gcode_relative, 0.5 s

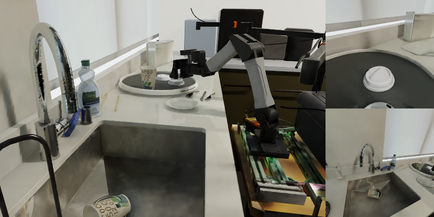R 425 -408 66, 71 -69 -13, -70 -72 0, 74. Camera 280 972 403, 15 -92 -36, -99 -16 1

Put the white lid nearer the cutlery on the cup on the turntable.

G91 G1 X1.1 Y1.7 Z-4.7 A0.0 B0.0 C0.4 S73.6
